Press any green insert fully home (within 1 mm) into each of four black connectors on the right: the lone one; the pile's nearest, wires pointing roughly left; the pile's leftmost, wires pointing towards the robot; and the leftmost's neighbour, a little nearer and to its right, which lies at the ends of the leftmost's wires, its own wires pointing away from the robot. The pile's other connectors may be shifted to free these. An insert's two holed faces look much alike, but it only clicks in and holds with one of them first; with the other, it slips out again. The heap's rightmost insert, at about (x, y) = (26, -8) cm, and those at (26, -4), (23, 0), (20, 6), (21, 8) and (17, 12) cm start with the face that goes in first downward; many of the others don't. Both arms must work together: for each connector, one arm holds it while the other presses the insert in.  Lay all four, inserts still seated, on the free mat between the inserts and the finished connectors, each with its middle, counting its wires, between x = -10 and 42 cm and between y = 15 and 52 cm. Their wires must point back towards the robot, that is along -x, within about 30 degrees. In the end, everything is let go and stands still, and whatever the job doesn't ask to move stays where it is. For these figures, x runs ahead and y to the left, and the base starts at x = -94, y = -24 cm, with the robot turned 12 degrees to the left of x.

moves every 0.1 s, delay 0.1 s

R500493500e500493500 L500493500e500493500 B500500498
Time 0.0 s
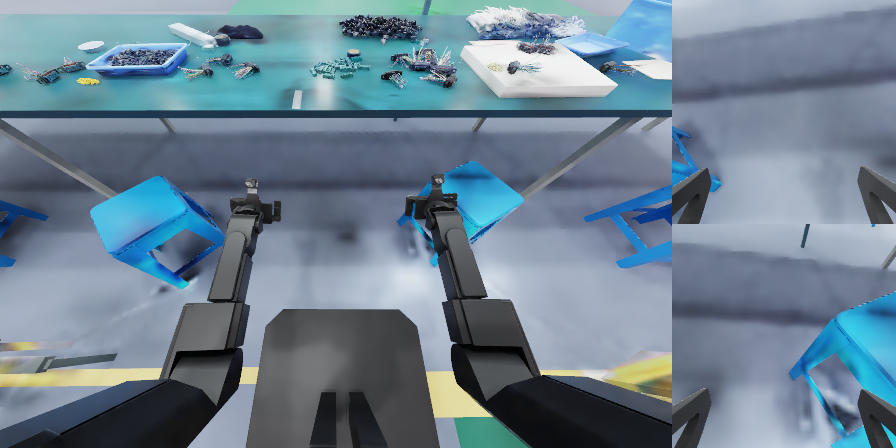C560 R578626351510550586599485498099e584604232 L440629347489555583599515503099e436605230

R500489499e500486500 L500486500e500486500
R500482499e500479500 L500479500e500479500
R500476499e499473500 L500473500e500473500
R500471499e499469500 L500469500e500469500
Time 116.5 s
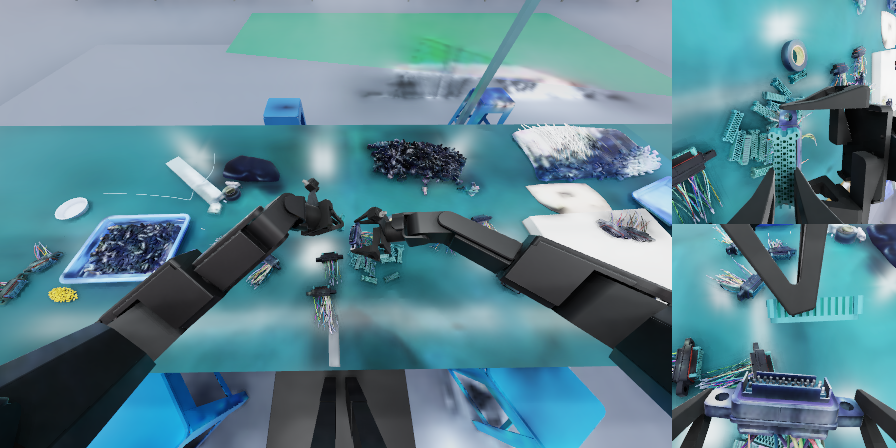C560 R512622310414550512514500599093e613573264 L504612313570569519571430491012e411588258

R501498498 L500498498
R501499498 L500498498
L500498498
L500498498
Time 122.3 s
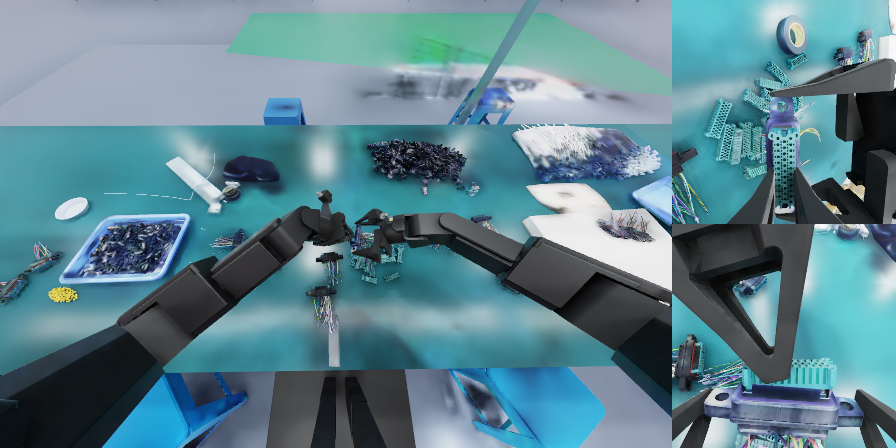C560 R513623309415551512514500599093e614573263 L511618309570569516571431489012e416591258

R499498500
R498499500
R498499500
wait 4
L500499500500500500514
L501499499500500500513
L501499500500500500511
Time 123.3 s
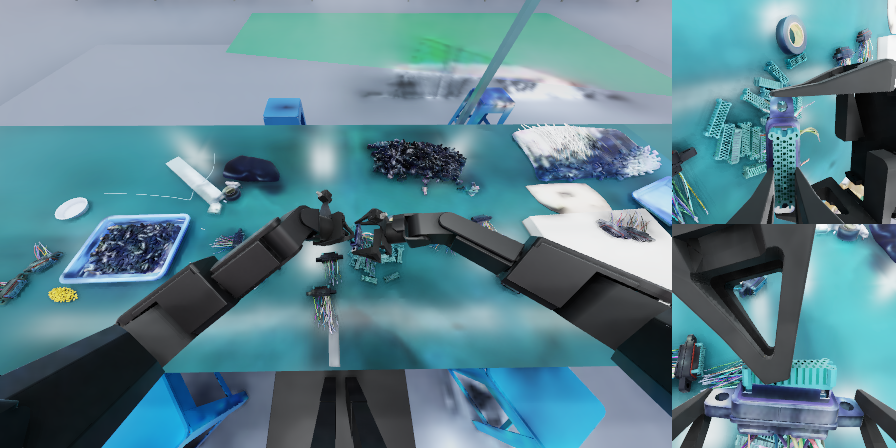C560 R513623310415551512514500599093e614573263 L511617309571569516571430489017e416591258

hold
R501498500
R501498500
R501498500 L496495504
R501498500 L492491507
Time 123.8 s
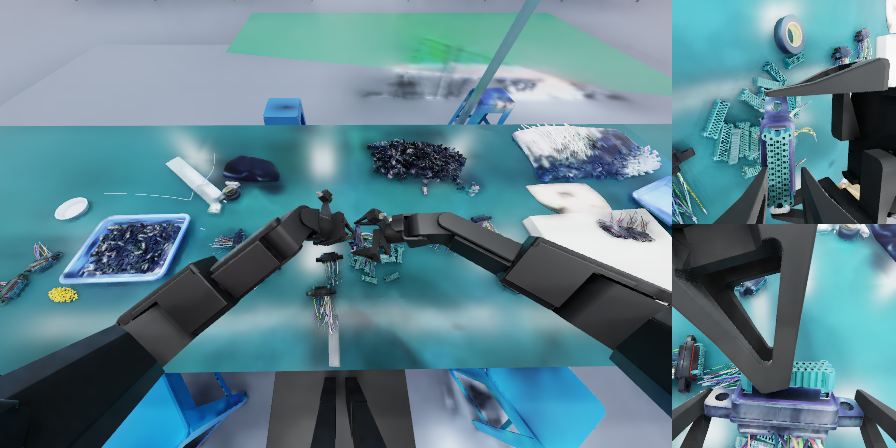C560 R512623310415551512514500599093e613573263 L511617309571569515571430489022e416591258

R501498500 L492488510
L491487511
R503501501 L494488510
R504503500 L496488509503499499500
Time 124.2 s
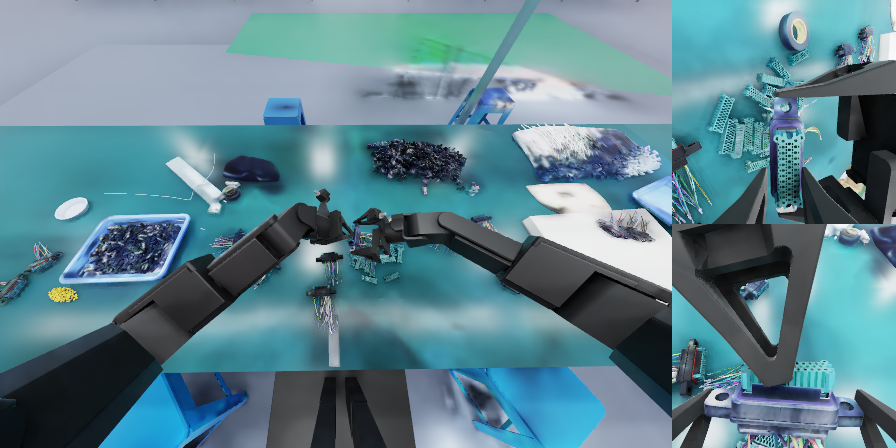C560 R512621309414549511513499599093e613573264 L509617309570570513571430491022e415590258

R503503501 L498491507
R503502501 L498491506
R503502500 L498492505
R502501500 L498492505
R502501500 L499492504
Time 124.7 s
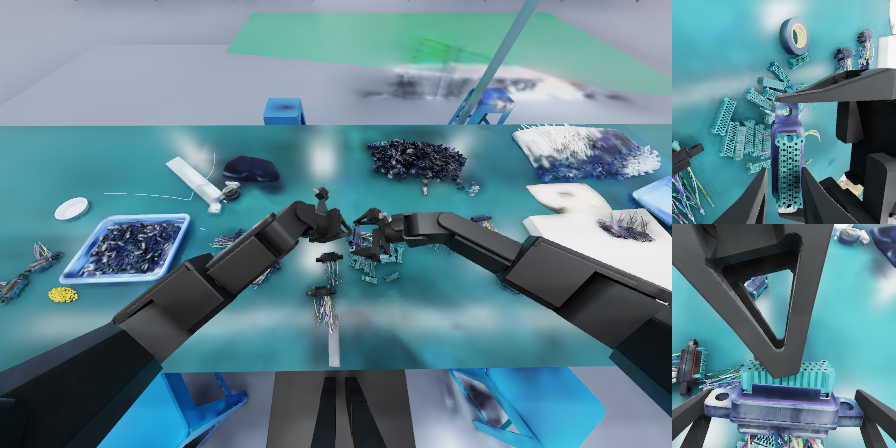C560 R512621309414549512513499599093e613573264 L509616310570570514571430491022e415590258

R502501500 L500493503
L501494502
L500497500
L500497500
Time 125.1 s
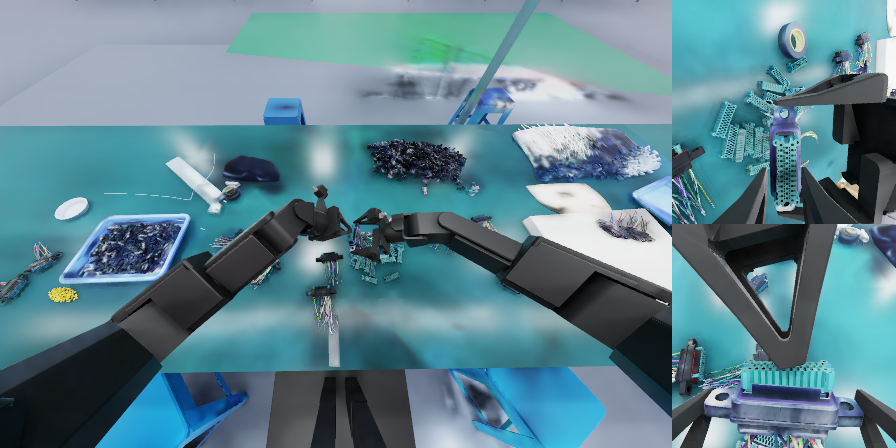C560 R512622310414550512513499599093e613573264 L508615311570569515571430491022e414590259

L500498500
hold
hold
hold
L500499501500500500485
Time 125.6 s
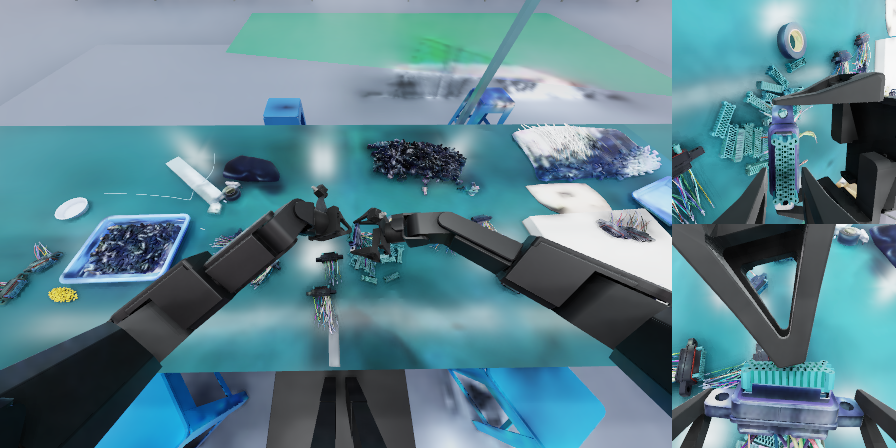C560 R512622310414550512513499599093e613573264 L508615311571569515571430490022e414590259

L500499501500500500485
L500499501500500500493
hold
hold
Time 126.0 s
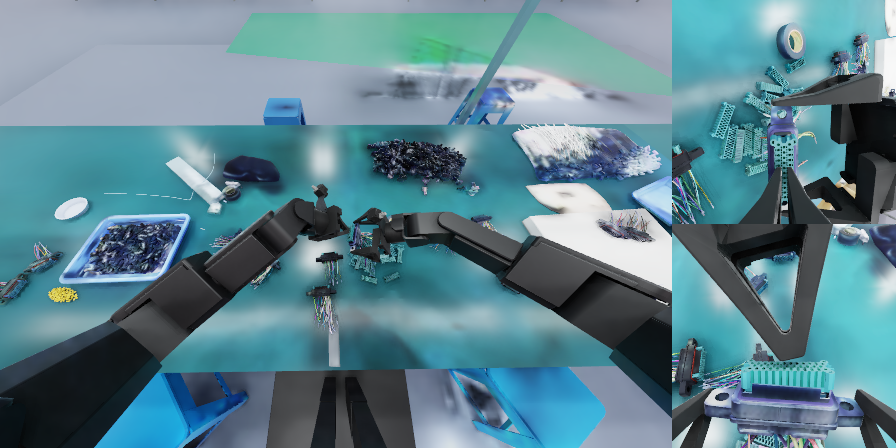C560 R512622310414550512513499599093e613573264 L508615311571569515571430490004e414589259

hold
L502501500
L504502500
L506504500
L506506499
L505506499
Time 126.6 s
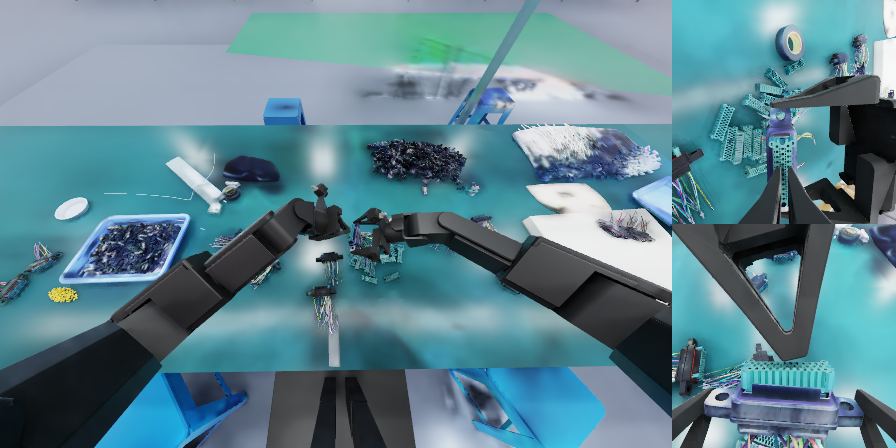C560 R512622310414550512513499599093e613573264 L509614312571569516570430490004e414589259

L505505498
L504505498
L504505498
L502503498
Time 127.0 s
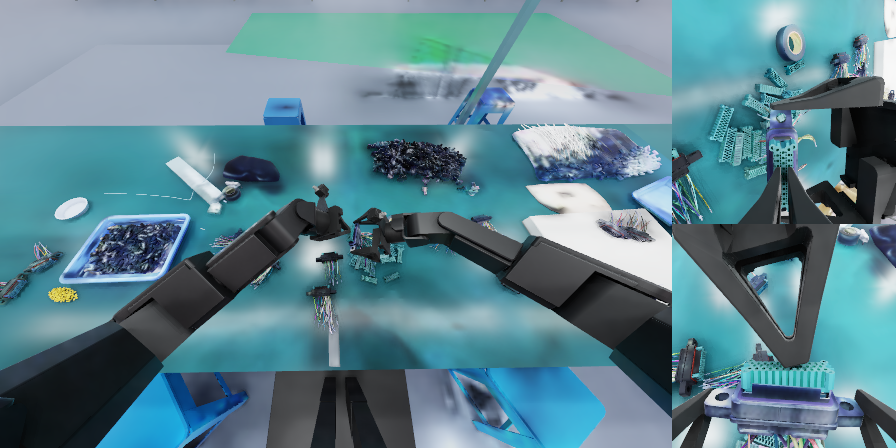C560 R512622310414550512513499599093e613573264 L509615311571569515570430490004e415590259

hold
hold
hold
L502503499
L503505499
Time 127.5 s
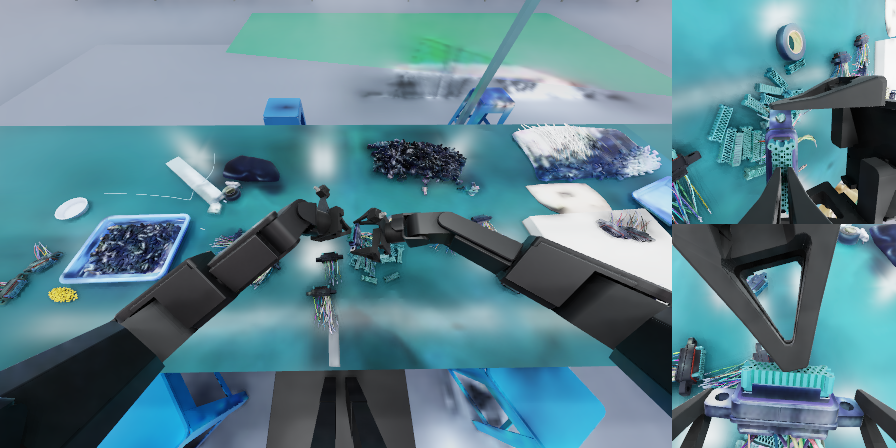C560 R512622310414550512513499599093e613573264 L510616312571569516571430490004e416590259

L506506499
L507507498
R499497499 L508507497
R498496498 L508507496
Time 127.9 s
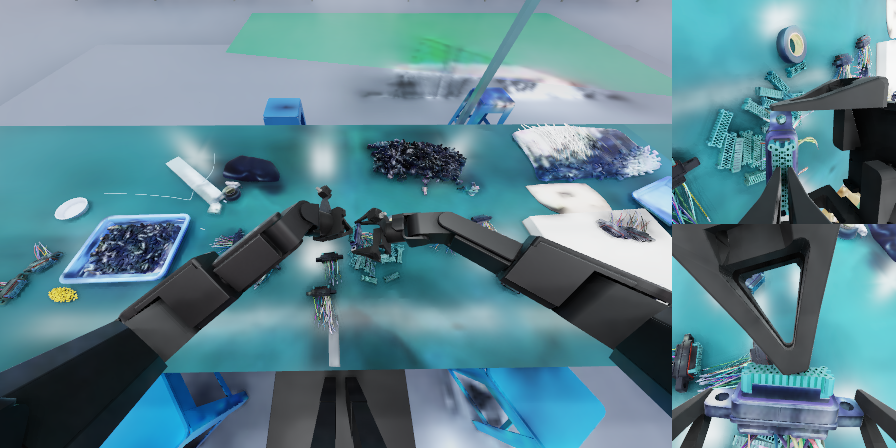C560 R513623310415551512514500599093e613573264 L511617312570569517571430489004e417590259

R497496498 L507507495
R497496498 L506507495
R497496498 L505506495
R496496497 L504506495
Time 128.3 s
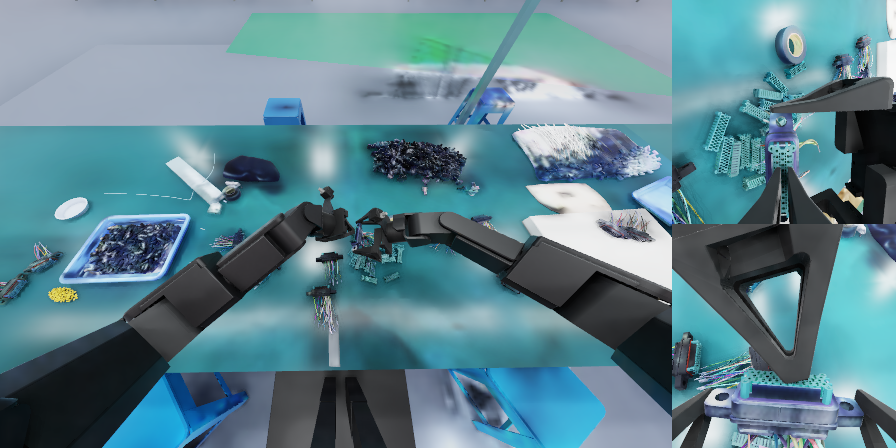C560 R514623310415552513515499599093e614573263 L513618312571569517571430489004e418591260

R496496497 L504506494
R496495498 L503506494
R496495498 L503505494
R496496498 L503506494
R496496497 L504505494
R496496498 L504505494
R496495498 L504505494
R496496498 L504505494
R496496498 L504505494
R496496498 L504505494
R496496498 L504505494
R496496498 L496498495
R496496498 L488490496
R496496498 L468475500500502502500
R497498499 L451463505502503503500
R502505506498506495490 L438476515507509512505
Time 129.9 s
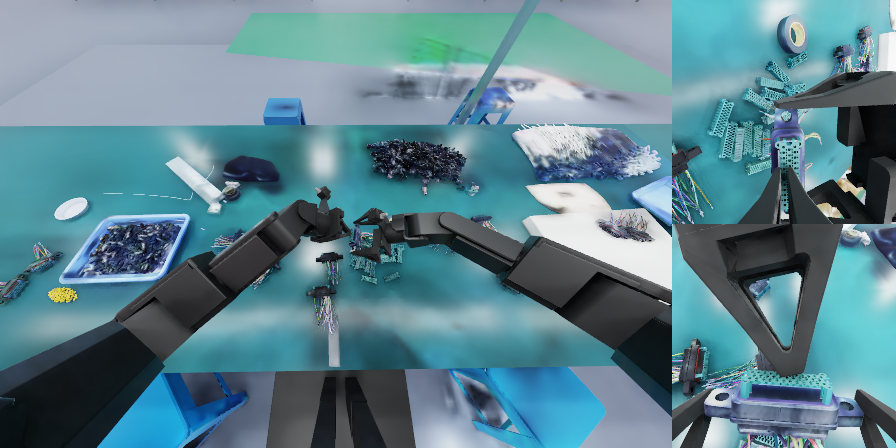C560 R512621309414549511512499599093e614573263 L510616310570570513571430490004e416590259

R505508510496511491490 L439491520511516518505
R500504509493518489490 L440509518511519523507
R496503508491523487490 L437520516508518525505
R491500505491523487490 L436521516507517525507e476466507
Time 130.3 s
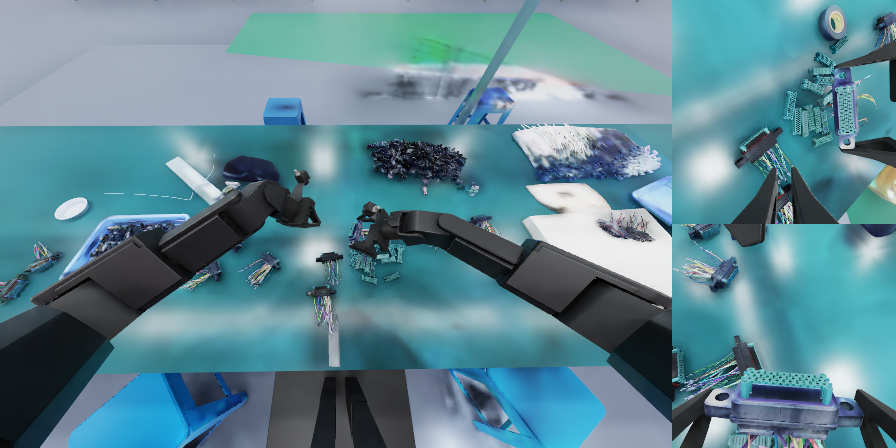C560 R513623314423560522529502596093e613575262 L487612316557582509579449466009e399574265

R490498507491524487490 L436518518508516524505e480469505
R490498509491525487490 L440517517508515522506
R491501510492525486490 L438516516508516523505
R490506511491526488490 L451510513505511518505
